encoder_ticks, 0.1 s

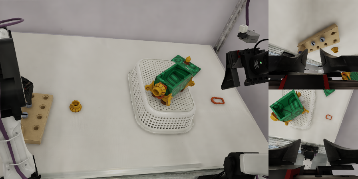R joints -5 61 80 -74 -9 -12, 219 -300 267, 56 11 -82, 18 -98 0, 90. L joints 15 100 73 -62 0 -37, 284 357 74, 2 -1 -100, 78 -62 2, 48. Camera -249 190 731, 66 -24 -71, -15 -97 19
1992,2746,2956,1208,1946,1911,90,2215,3181,2882,1340,2050,1632,48

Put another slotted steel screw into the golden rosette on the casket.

1992,2746,2956,1208,1946,1911,91,2216,3181,2885,1332,2050,1630,47
